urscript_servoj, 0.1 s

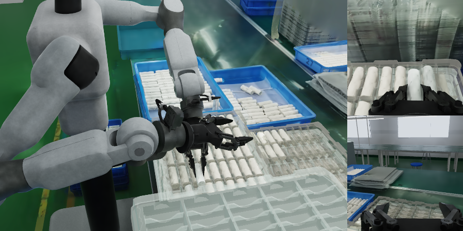R joints 68 -56 -102 137 52 -25 -15, 418 -334 380, 94 25 -23, 26 -97 0, 89. L joints 159 81 -97 -94 -74 18 4, 323 -288 191, -5 -78 -62, -100 8 -1, 25. Camera 85 -1005 926, 18 80 -57, 98 -21 0
servoj([1.1819, -0.9751, -1.7728, 2.3964, 0.9142, -0.4325, -0.2702]) # right
rq_move(0) # right
servoj([2.7691, 1.4204, -1.6919, -1.6448, -1.2853, 0.3090, 0.0643]) # left
rq_move(185) # left

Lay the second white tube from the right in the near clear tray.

servoj([2.7667, 1.4359, -1.6771, -1.6416, -1.3059, 0.2908, 0.0515]) # left
rq_move(213) # left
